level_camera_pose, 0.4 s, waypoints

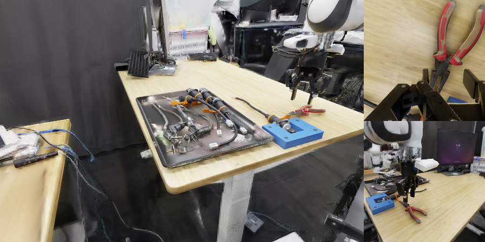R 409 284 657, -2 100 -4, 68 -2 -74, 52. Camera 346, -1 48 88, 100 3 0
R602571414498600496568498426052

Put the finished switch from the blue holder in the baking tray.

R591570406497599489595499470052
